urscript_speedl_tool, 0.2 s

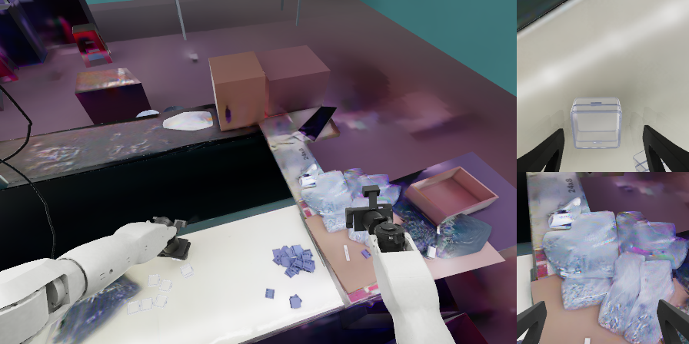R 342 720 435, 8 60 79, 99 -14 2, 89. L -304 954 371, 1 100 0, 98 -1 -17, 64. Base. Camera 980, 0 77 63, 100 0 0

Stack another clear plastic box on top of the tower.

speedl(in_tool([0.000, 0.000, 0.000, 0.00, 0.00, 0.00]), a=5) # right
rq_move(3) # right
speedl(in_tool([-0.052, -0.011, 0.065, 0.03, -0.09, 0.04]), a=5) # left
rq_move(73) # left
set_base([0.000, 0.000, 0.00])
